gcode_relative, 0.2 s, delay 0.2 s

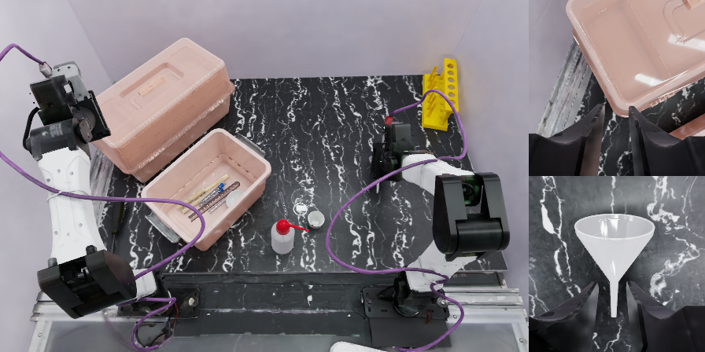R 359 -293 33, 55 -5 -83, -13 -99 -2, 28. L 336 427 297, 76 27 -59, 35 -94 1, 26. Camera -176 11 941, 50 3 -86, 1 -100 -3

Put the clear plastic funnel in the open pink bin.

T1 G91 G1 X0.3 Y0.1 Z-5.6 A0.0 B0.0 C0.0 S29.0
